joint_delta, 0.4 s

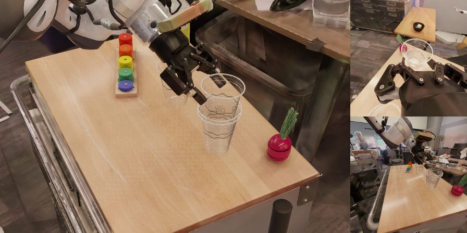R joints 4 24 0 -103 -55 102 -54, 599 -158 142, -11 -81 -58, -99 11 3, 74. Camera -230 -506 819, 68 36 -64, 47 -89 0

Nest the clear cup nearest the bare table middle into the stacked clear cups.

R501497498477492518534499
